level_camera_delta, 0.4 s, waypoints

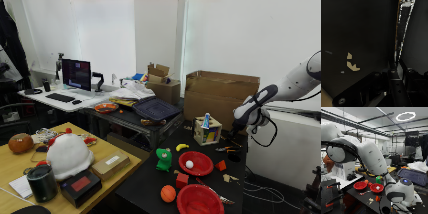R 487 592 915, -18 96 21, -75 1 -67, 9. Camera 610, 1 37 93, 100 -2 0

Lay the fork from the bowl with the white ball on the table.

R500499498500500500516
